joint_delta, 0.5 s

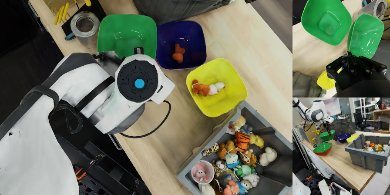R joints -13 3 23 -137 22 159 39, 566 112 200, 29 23 -93, 71 60 37, 3. Camera 394 -31 863, 15 11 -98, 58 -82 0

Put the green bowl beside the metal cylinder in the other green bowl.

R458506493541597366161497
